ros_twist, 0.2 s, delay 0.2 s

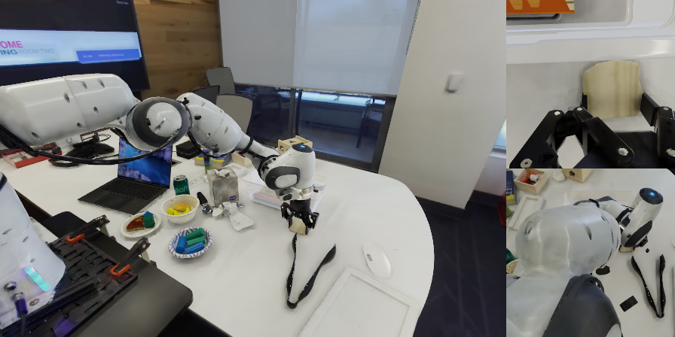R 662 -368 7, 7 0 -100, -2 -100 0, 64. Camera -49 -614 642, 76 47 -45, 52 -85 -2

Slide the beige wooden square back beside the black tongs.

twist: {linear: {x: 0.002, y: -0.001, z: 0.004}, angular: {x: 0.00, y: 0.00, z: 0.00}}
gripper: {position: 0.024}
